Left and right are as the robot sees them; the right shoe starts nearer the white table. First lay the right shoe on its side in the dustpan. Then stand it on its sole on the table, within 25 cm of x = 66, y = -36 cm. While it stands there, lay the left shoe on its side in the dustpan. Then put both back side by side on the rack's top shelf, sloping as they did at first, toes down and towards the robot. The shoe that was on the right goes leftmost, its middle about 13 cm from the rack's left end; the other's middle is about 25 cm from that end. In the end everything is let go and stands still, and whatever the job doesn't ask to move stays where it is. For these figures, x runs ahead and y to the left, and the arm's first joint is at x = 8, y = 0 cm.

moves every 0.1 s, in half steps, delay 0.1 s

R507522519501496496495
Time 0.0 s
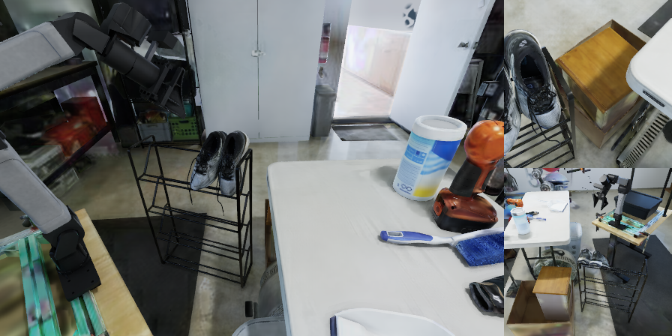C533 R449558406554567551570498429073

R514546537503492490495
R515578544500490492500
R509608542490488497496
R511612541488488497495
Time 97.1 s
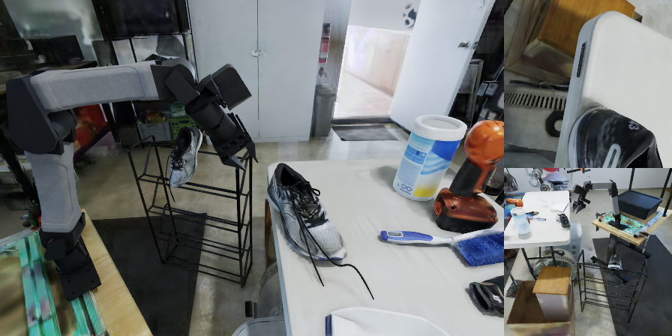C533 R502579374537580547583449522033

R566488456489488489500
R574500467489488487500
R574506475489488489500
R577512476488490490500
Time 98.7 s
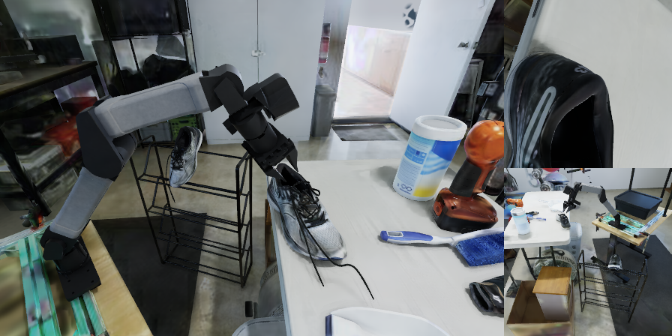C533 R524581367539582543578446532033

R517512499
R517512499
R517512499
R515512500
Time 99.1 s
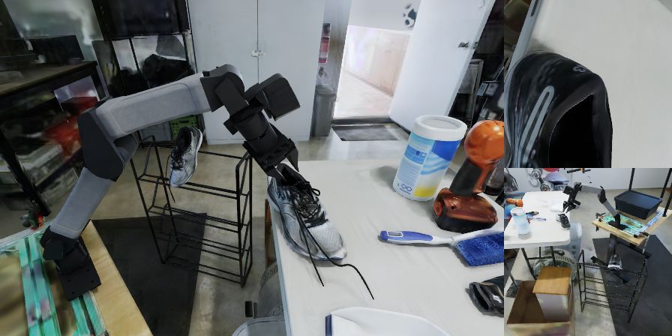C533 R525582367539581543578446532033

R511510499
R506502500
R502496499
R502496501
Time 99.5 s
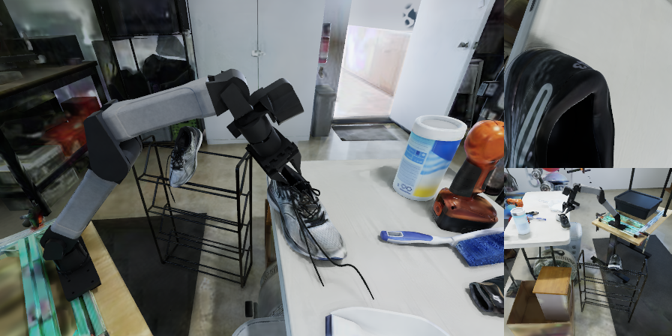C533 R526583367539582542578446532033

hold
hold
R517518515499498498500
R530536527
R529546531500496500500
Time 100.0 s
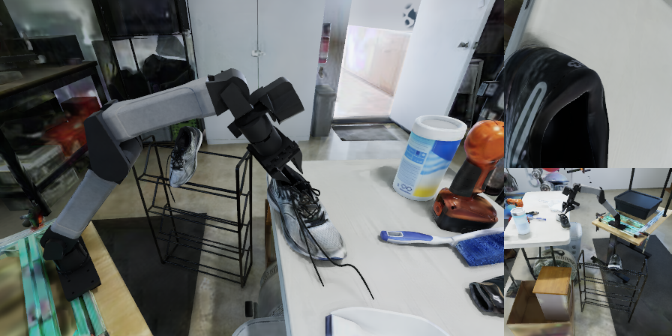C533 R529583368542581542576444533033

R523556529501496504500
R522546525
R519538520
R515532519
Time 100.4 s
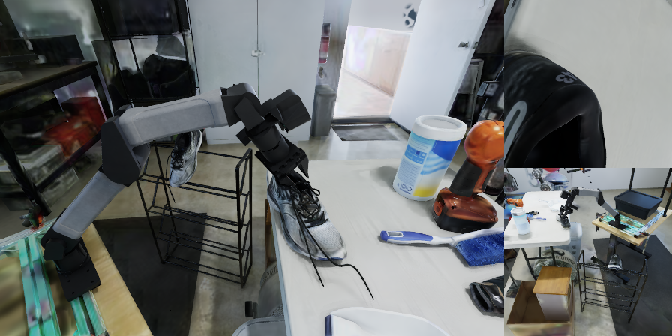C533 R533590373540581543575444535033

R512530516
R509532513
R509532511
R506534508500504506500
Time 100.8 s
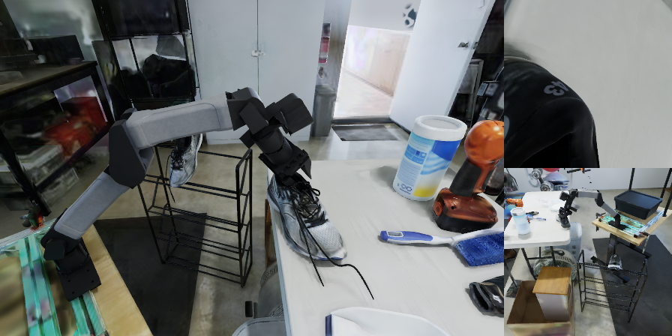C533 R535592375541580543574443536032

R506536508500504506500
R508540508500504506500
R504538507500504508500
R501536504500504508500
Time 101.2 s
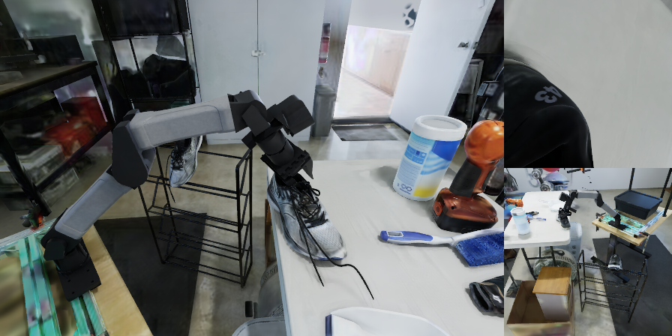C533 R536593376542580543573442536032

R499534502502504509500
R496532501501504511500
R496532501501504511500
R498532499502504509468
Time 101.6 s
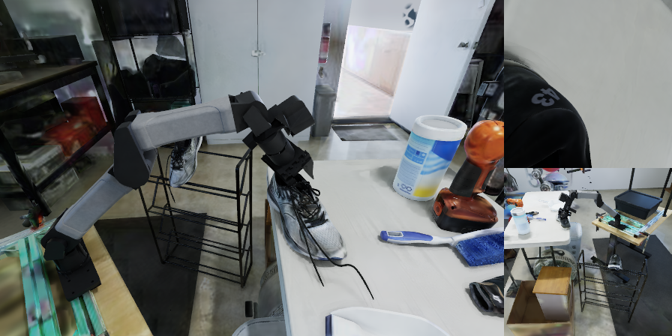C533 R536593376542580543573442536032

R496530499502504509468
R496524499500502506482
R498520501499500504488
R498520499499500504489
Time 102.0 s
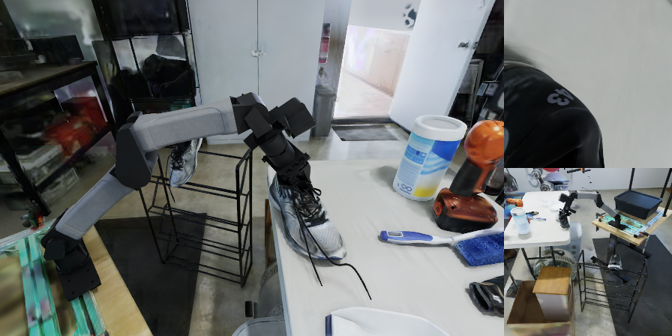C533 R536595377541580543575443534012

R496518499498500506489
R494518498
R497516497
R497516497
R497516497
R497514497
R497514497
R496514499
R498514499
R496514499
R497514497
R497514497
R497514497
R496514499
R496514499
R496514499
R491508495
R485500494
R475486493
R465474492
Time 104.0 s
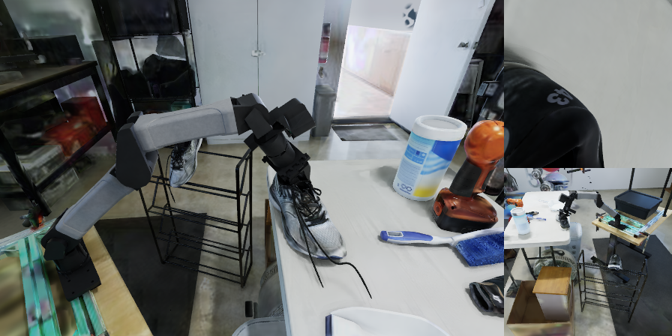C533 R536595377541580543575443535011

R450450492
R435426494
R415404499
R405378506
